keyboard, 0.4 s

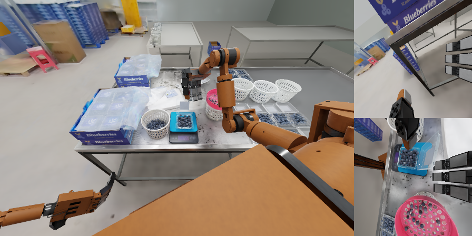R 86 487 611, -3 64 -77, -68 -57 -45, 77, tips -132 -42 140, -179 -131 131, -156 -161 129, -131 -186 116. L -527 755 156, -67 27 69, 72 0 70, 121, tips -132 38 143, -216 178 107, -192 209 104, -161 233 93. Base. Head -26 49. Camera 676, 0 75 67, 100 0 0

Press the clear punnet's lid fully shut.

R> a31 r28 s62 e3 j1 x1
